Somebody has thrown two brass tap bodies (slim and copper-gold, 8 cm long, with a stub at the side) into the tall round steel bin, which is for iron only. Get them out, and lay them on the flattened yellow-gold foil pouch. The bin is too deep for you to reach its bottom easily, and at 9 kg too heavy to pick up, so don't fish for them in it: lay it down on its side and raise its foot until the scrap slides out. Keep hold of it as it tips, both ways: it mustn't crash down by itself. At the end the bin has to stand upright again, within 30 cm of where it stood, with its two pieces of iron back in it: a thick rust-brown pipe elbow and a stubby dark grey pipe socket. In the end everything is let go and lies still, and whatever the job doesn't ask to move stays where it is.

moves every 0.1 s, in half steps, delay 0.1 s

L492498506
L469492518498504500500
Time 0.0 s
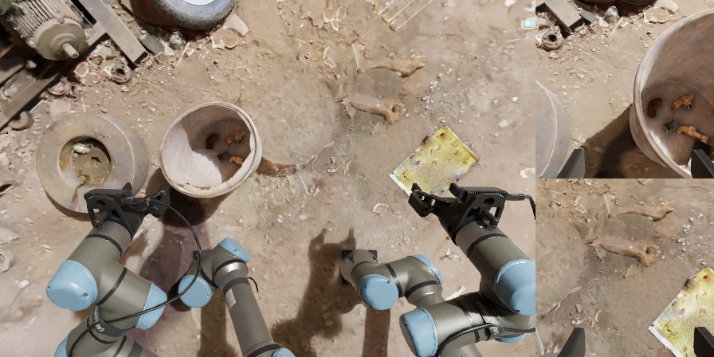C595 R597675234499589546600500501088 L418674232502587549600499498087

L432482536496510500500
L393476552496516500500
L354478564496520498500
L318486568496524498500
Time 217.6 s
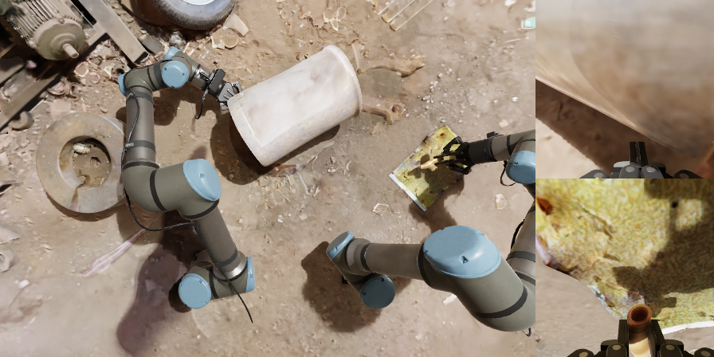C595 R649759240449583480536500407019 L472769296579538452453487413000

R519500451
R505500486
hold
hold
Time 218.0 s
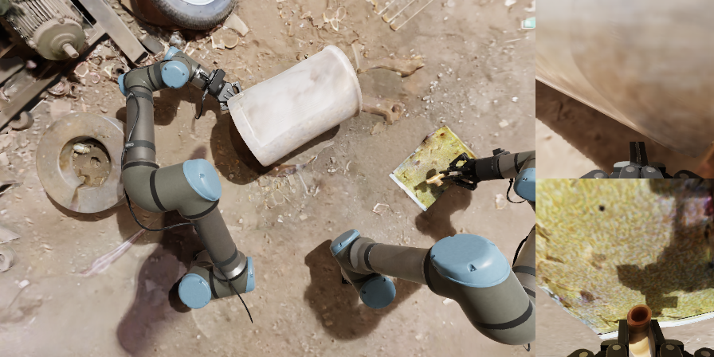C595 R652759234448583480536500407020 L472769296579538452453487413000

hold
R502526500
R500574500
R498596500
R498564498
R500520500
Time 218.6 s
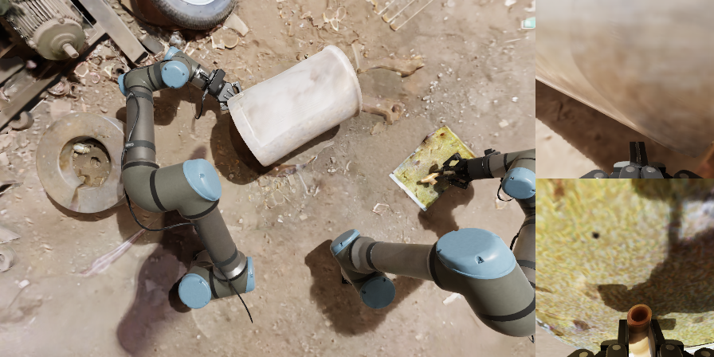C595 R652770234448583480536500407020 L472769296579538452453487413000

hold
hold
hold
R500502500500500500531
R500502500500500500531
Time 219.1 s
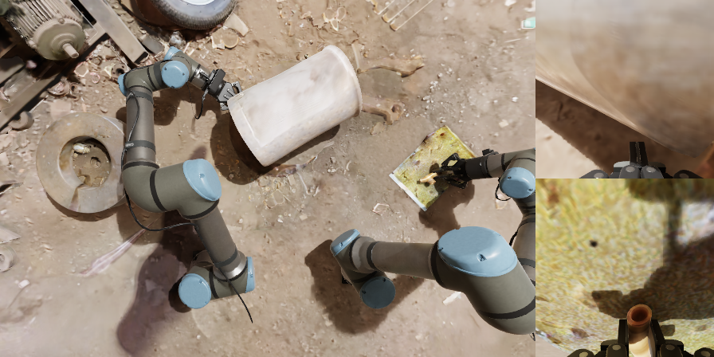C595 R652771234448583480536500407020 L472769296579538452453487413000

R500502500500500500531
R498502500500500502520
R498500500500500502508
hold
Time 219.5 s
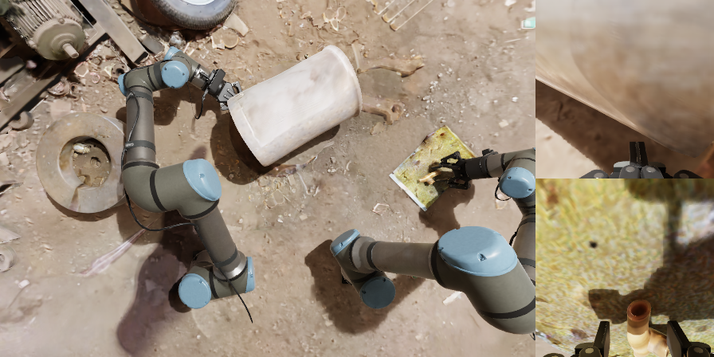C595 R652771234447583480536500407050 L472769296579538452453487413000

hold
hold
R502474502
R502426500
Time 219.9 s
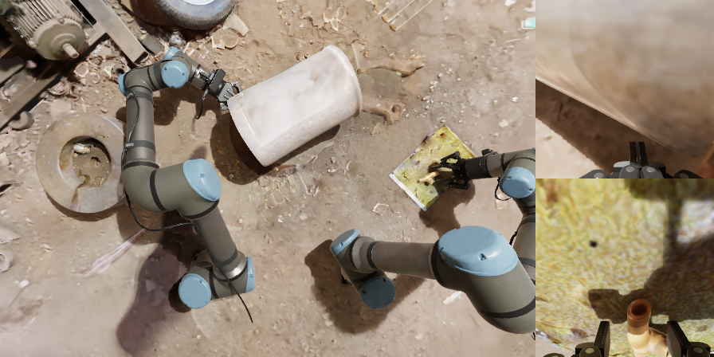C595 R652771234447583480536500407050 L472769296579538452453487413000

R500406500
R500436500
R500480500
hold
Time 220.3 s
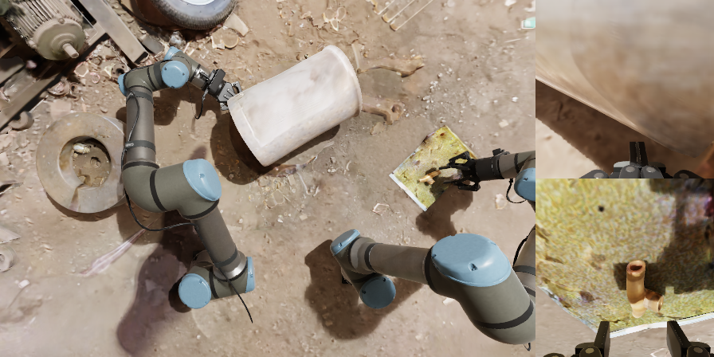C595 R652759234447583480536500407050 L472769296579538452453487413000

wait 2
R495500516500500498500
R483500559498498494500
R461502622499494488500
R428504680501488484500
R386504720503486480500
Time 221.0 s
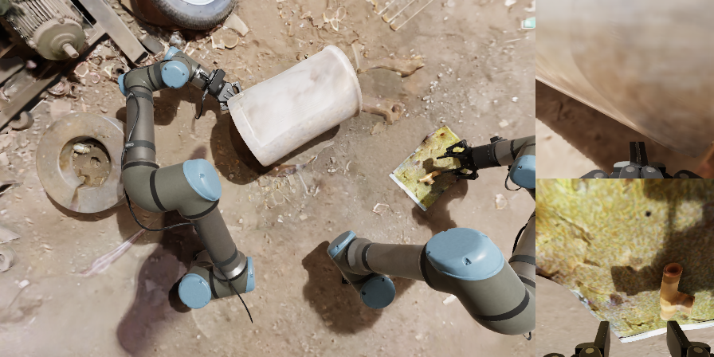C595 R646759252454586478539498408050 L472769296579538452453487413000

R337504742505486480500
R291504745507486482500
R352504652507490490500
R335504633506490492500
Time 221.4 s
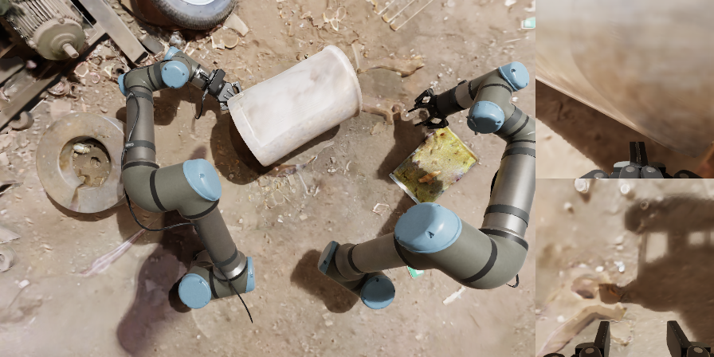C595 R619759290464591478546496411050 L472769296579538452453487413000

R305502628508492492500
R328500613506492494500
R344502580506494496500
R361504561504494498500
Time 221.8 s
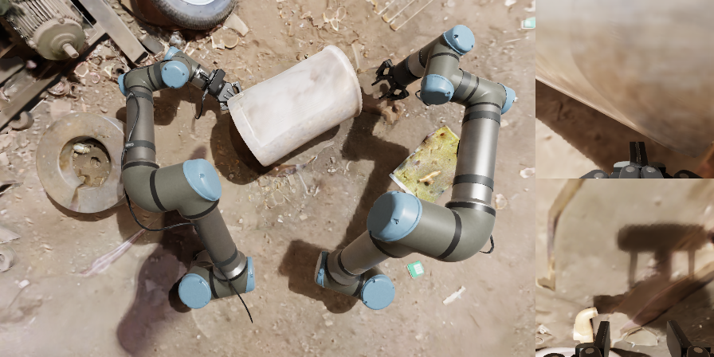C595 R588759311469593480550498414050 L472769296579538452453487413000

R355502560506494496500
R435504523
R484502505
hold
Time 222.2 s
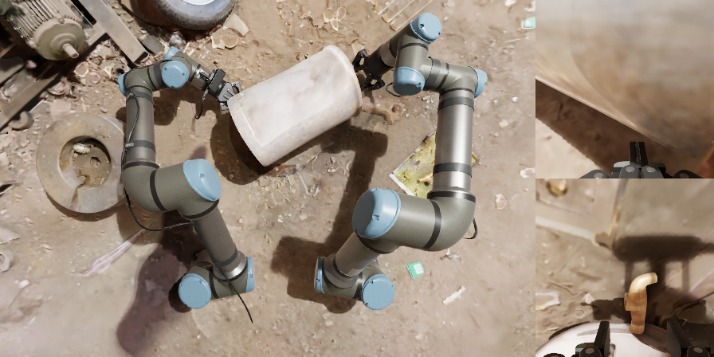C595 R570759318471594482552500415050 L472769296579538452453487413000

hold
R500504500
R500504500
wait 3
R490530495
R473584485
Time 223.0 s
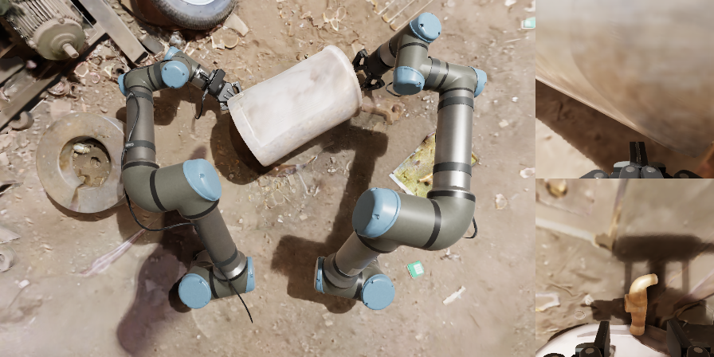C595 R570760319471594482552500415050 L472769296579538452453487413000

R465606478
R477570483
R492522496
hold
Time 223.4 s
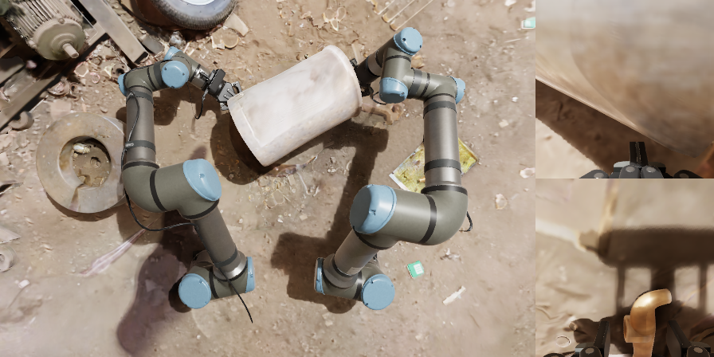C595 R566773316471594482553500415050 L472769296579538452453487413000

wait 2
R498500500
R498502498
R496504498
R496506498
R498506500
R498504498
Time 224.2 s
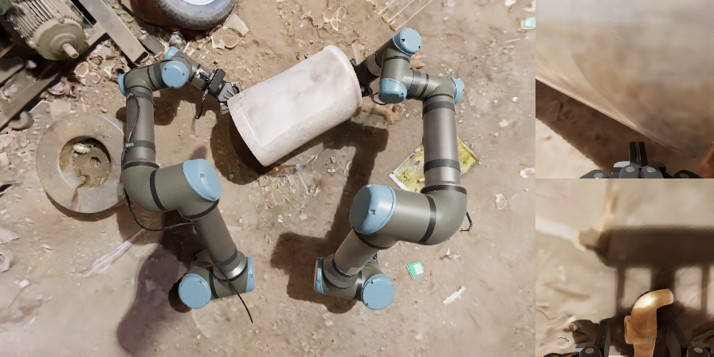C595 R565774316471594482553500415050 L472769296579538452453487413000

R498504498500500502460
R500502498500500500460
R500500500500500500460
R502500500500500500468
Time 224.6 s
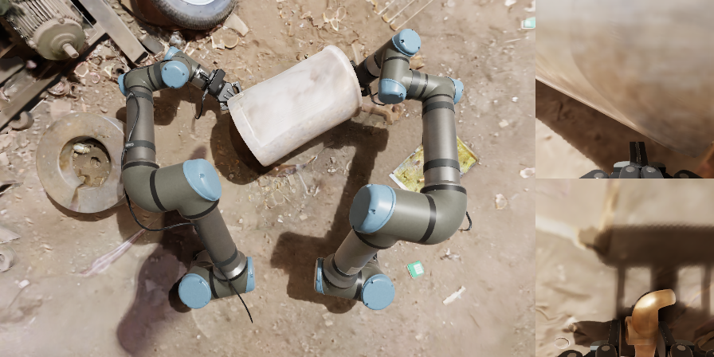C595 R565775316471594482552500415026 L472769296579538452453487413000

R500500500500500500475
R500500500500500500475
R502500500500500500475
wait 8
R510464509
R525394517
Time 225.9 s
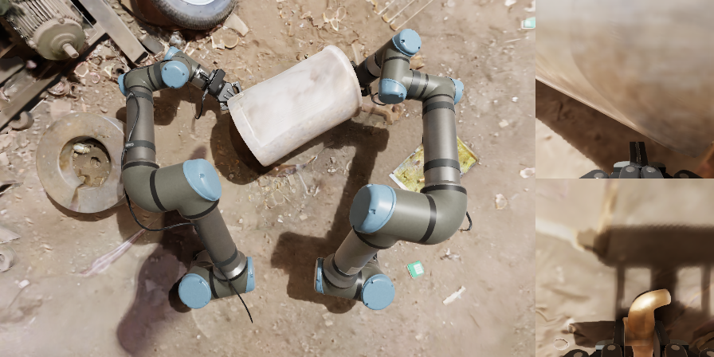C595 R566774316471594482553500415025 L472769296579538452453487413000

R533364520
R521404513
R508468502
R500496500
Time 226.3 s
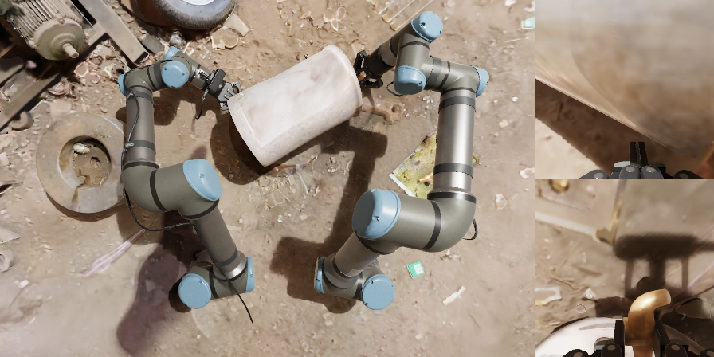C595 R570757318471594482552500415025 L472769296579538452453487413000

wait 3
R520498495500504500490
R577498482500512500490
R654498458500524500490
R722498428500536500490
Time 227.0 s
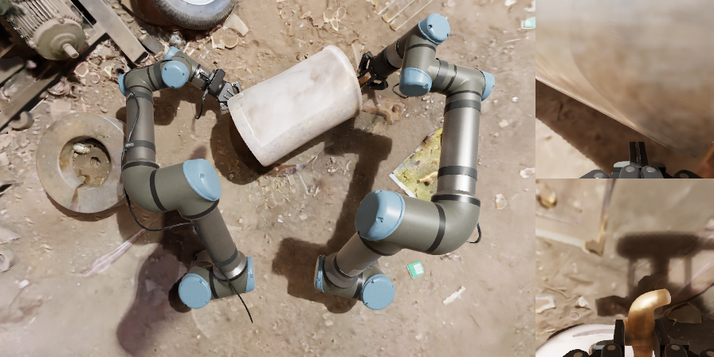C595 R582757315470594484547500412025 L472769296579538452453487413000

R762500390500544500490
R774502352500550500490
R674500395500532500490
R659504378500534500490
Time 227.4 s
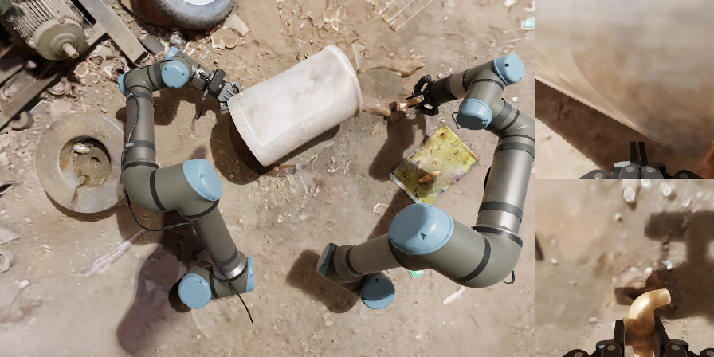C595 R627757293466594493520500402025 L472769296579538452453487413000

R658508352500538500490
R693512296500550500490
R644510319500542500490
R598510353500532500490
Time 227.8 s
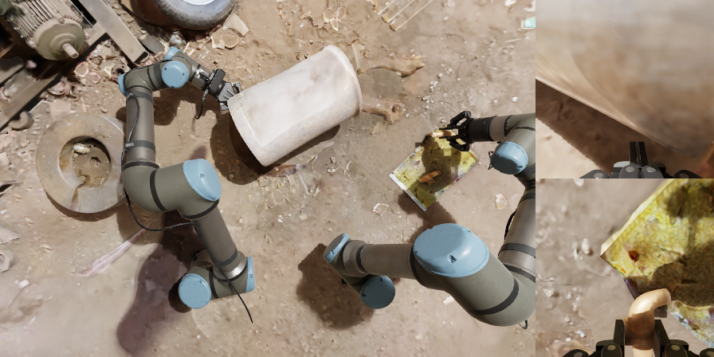C595 R655759264465594501496500400025 L472769296579538452453487413000

R557508405500522500490
R522504457500510500490
R507500490
hold
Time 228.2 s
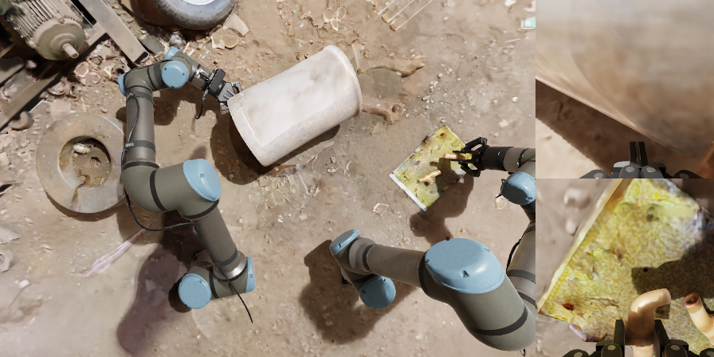C595 R662760252466594505486500401025 L472769296579538452453487413000

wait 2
R500526502
R500574502
R498596500
R496566498
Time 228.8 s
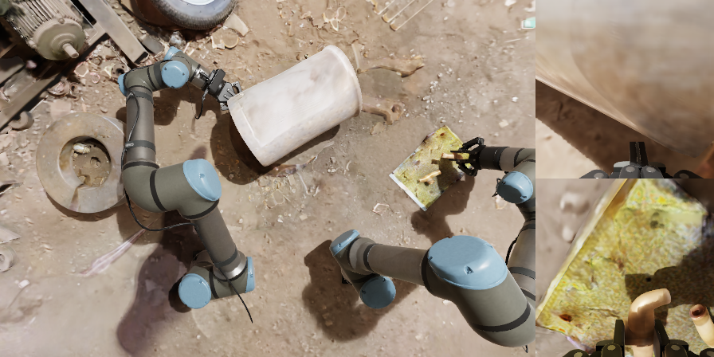C595 R662770252466594505486500401025 L472769296579538452453487413000

R498522500
hold
hold
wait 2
R498502500500500500525
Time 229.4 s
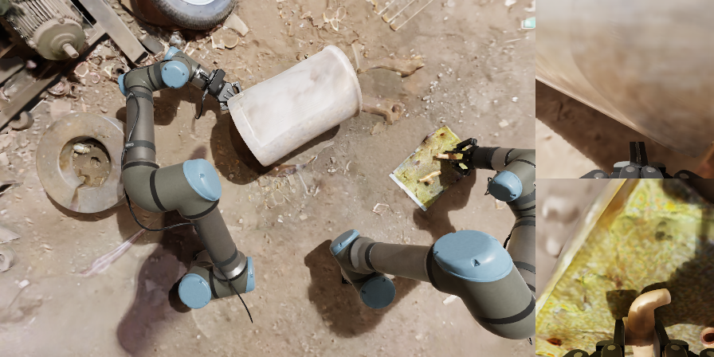C595 R662772252466594505486500401025 L472769296579538452453487413000

R498500500500500500525
R498500500500500500525
R500500500500500500516
hold
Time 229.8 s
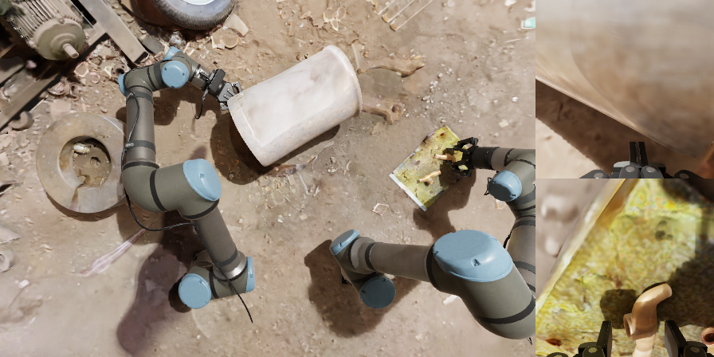C595 R662772252466594505486500401049 L472769296579538452453487413000

hold
hold
R500474500
R500426500
R500404500
